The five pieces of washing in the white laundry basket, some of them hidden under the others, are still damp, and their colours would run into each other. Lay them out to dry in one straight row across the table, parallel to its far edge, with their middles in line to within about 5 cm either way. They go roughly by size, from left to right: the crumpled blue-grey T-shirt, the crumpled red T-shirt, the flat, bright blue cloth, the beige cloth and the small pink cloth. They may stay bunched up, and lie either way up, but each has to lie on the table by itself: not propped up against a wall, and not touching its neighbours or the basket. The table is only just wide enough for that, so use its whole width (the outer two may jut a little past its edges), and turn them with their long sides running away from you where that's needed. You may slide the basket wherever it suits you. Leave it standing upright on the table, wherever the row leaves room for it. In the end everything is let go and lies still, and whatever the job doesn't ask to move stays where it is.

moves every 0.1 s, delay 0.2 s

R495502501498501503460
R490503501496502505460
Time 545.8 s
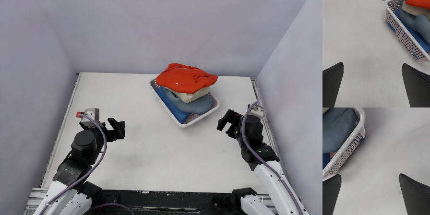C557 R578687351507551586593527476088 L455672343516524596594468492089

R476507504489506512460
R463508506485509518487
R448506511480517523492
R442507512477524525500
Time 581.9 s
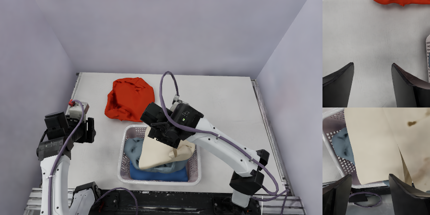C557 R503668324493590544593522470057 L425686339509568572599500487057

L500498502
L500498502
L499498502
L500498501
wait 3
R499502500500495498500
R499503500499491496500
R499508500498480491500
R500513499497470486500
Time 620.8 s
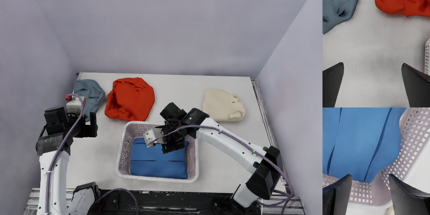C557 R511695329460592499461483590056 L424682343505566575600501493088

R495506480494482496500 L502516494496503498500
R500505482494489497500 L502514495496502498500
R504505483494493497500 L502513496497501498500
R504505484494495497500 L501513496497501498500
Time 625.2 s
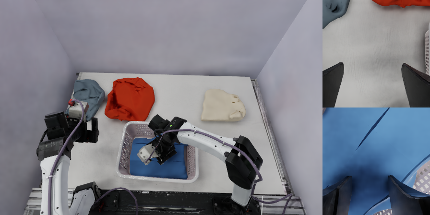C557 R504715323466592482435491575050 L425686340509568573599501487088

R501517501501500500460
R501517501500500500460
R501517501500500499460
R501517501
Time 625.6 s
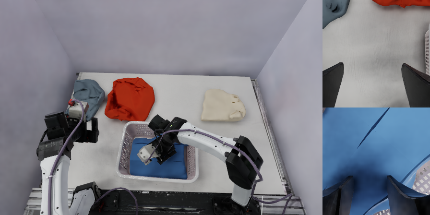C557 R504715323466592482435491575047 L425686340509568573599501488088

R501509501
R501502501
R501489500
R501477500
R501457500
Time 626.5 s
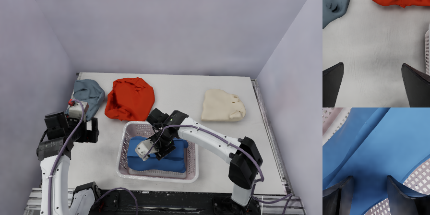C557 R502701325464592483435489575047 L425686340509568573599501488088

R514476492497500494490
R513492493497501494490
R509498495498501496490
R506500498
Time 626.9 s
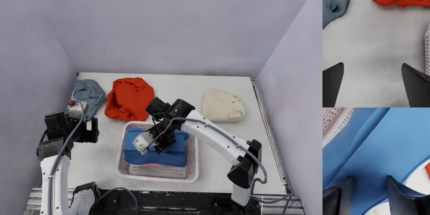C557 R502687325464592483435488575047 L425686340509568573599501488088

R504499500
R503499500
R502499500
R502499500
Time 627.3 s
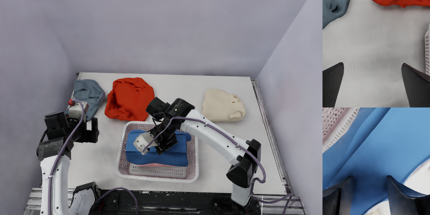C557 R503687324466592482435491575047 L425686340509568573599501488088

R502499500
R502499500
R502499500
R502499500
R502499500
R502499500
R501498500
R501497501
R500497501
R500497501
R499497500
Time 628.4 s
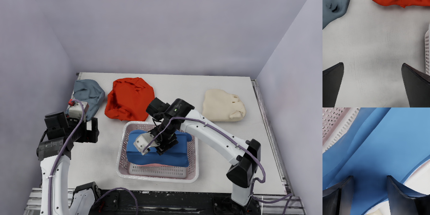C557 R504687324467593482435492576047 L425686340509568573599501488088

R499498500
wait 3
R500494504501503500490
R501487507501506501490
R503471517503516503490
R505455527504524504490
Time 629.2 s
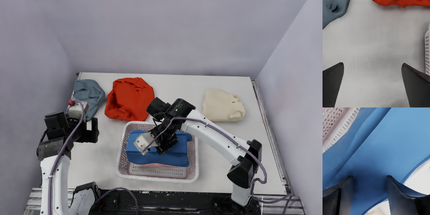C557 R504686324466593483436491576047 L425686340509568573599501488088

R512452548504537506490
R518458563503546506490
R525488576499549503490
R526512583496550502490
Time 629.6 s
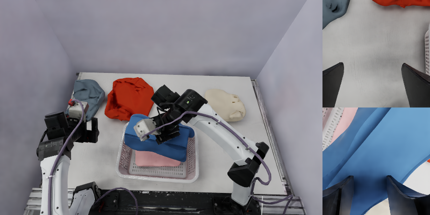C557 R505671332455589498456480587046 L425686340509568573599501488088

R524528585494547502490
R520529589497545505490
R514528592501544508490
R511528593503544509490
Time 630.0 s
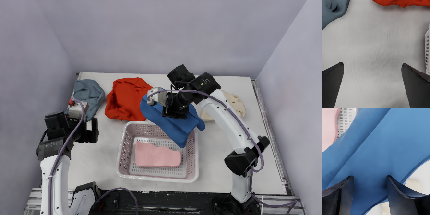C557 R516671354458589517503482598046 L425686340509568573599501488088

R507534592504545511490
R504541592504545512490
R502550586504544512490
R500555582504542512490
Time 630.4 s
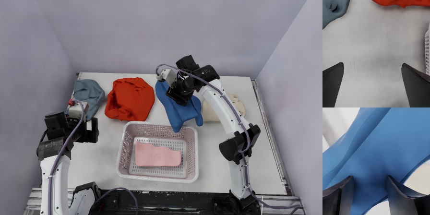C557 R523680378464587534545484588046 L425686340509568573599501488088

R497559566503533508490
R496561551501525505490
R496559535500515502490
R496557524498509500490
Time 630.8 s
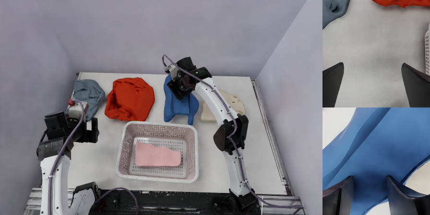C557 R525698396473586543574490566046 L425686340509568573599501488088

R497555518498505498490
R499556515497504497490
R501550512497503497490
R502544510497502496490
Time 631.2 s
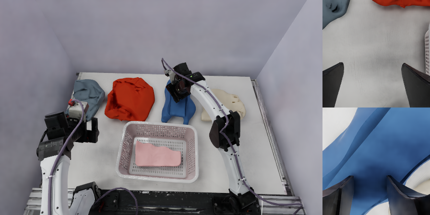C557 R524712400476588542580493560046 L425686340509568573599501488088

R504543506496502496490
R505542504495502495490
R506542503495502495490
R506542502494501495490
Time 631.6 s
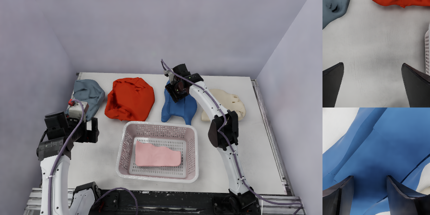C557 R523714402476587543580493559046 L425686340509568573599501488088

R506542502494501495490
R506541502494501495490
R507541500494501495490
R507539497493501494490
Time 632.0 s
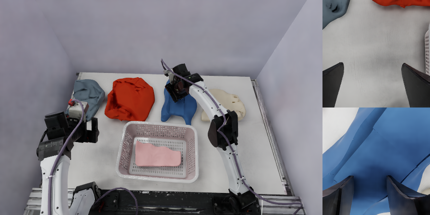C557 R523714404475586544580493559046 L425686340509568573599501488088

R504527494495500496490
R500496499
R499493499
R499493499
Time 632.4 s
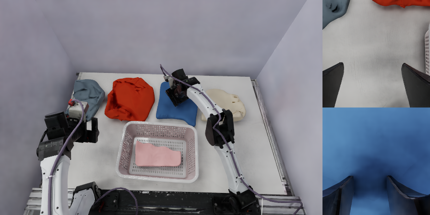C557 R525726403480590539581493558046 L425686340509568573599501488088

R499493499
R499494499
R499494499
R499494499
R499493499
R499493499
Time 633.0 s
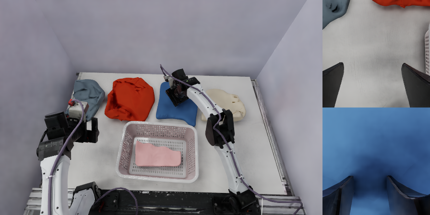C557 R525726403480590539581493558046 L425686340509568573599501488088

R499493499
R499494499501499500515
R499493499501499500515
R499493499501499500515
R497494498
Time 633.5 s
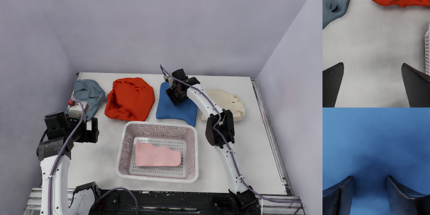C557 R525726403481590539581492558052 L425686340509568573599501488088

R498494499
R498494499
R499494499
R499494499
R499494499
R499494500
R499494499
R500494500
R500494500
R500494500
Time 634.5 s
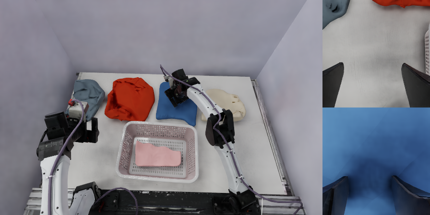C557 R526726403481590539581492558060 L425686340509568573599501488088

R499494499
R500495500
R500495500
R500495500
R500495500
R500495501
R500495501
R499496502
R499496502
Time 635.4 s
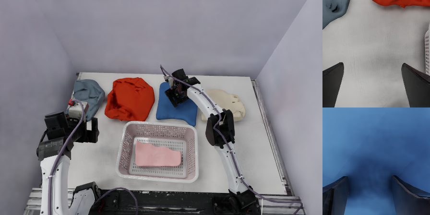C557 R526726403481590538581492558060 L425686340509568573599501488088

R498497503
R498497503
R498497503
R499497503
R499490503
R499484502502501501500
R498467500504500502500
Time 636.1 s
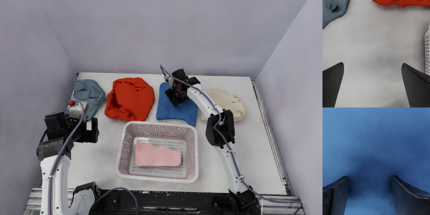C557 R526725402481591538581492558060 L425686340509568573599501488088

R498454499505500503500
R498436489507498503500
R497422482508496504500
R491431460506482500500
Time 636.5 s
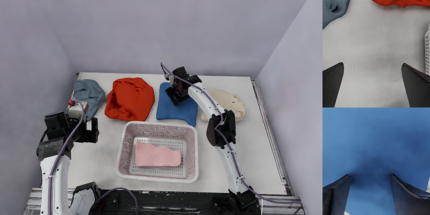C557 R526719402481590539581492558060 L425686340509568573599501488088

R483448442502469495500
R477476426498457490500
R471494422496450487500
R473509422495446487500
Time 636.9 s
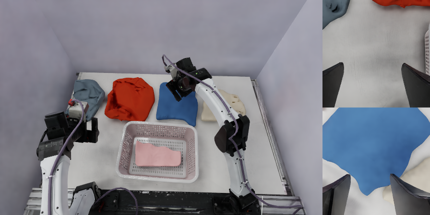C557 R525693392473585545572486568060 L425686340509568573599501488088

R476510425497445488500
R478513426498445491500
R478513427499445493500
R476519427500444495500
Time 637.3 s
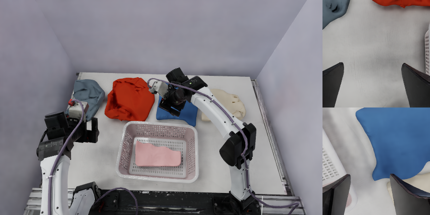C557 R516691368466590526528483595060 L425686340509568573599501488088

R475526427500444497500
R475533428499445498500
R474536432500446500500
R474532444500453502500
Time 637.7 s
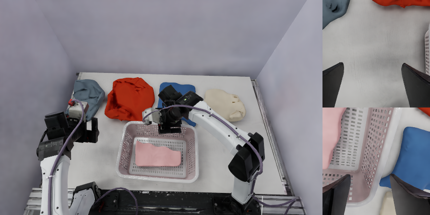C557 R511694345463593506475484595060 L425686340509568573599501488088

R476528451500459504500
R481520466499470504500
R485516475499478504500
R489512486498486503500
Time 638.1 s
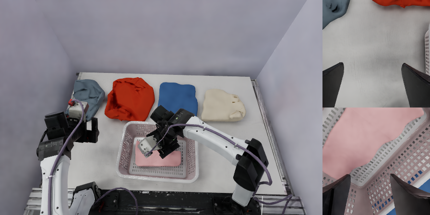C557 R505702328465593490436484575060 L425686340509568573599501488088

R493511490498492502500
R495510493497495501500
R496510493496497500500
R496510493496497500500
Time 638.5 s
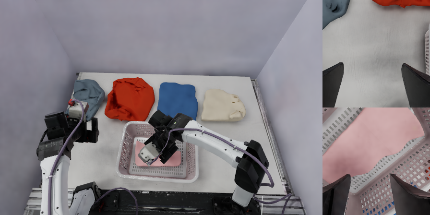C557 R503703325464592487427481566060 L425686340509568573599501488088

R497510493496498500500
R497509494496498499500
R498509495497499499500
R499508496
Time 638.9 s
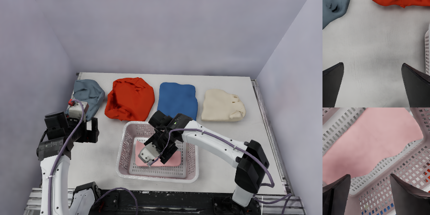C557 R502703324463592485426480565060 L425686340509568573599501488088

R500508498
R501507499
R501506501
R501504501
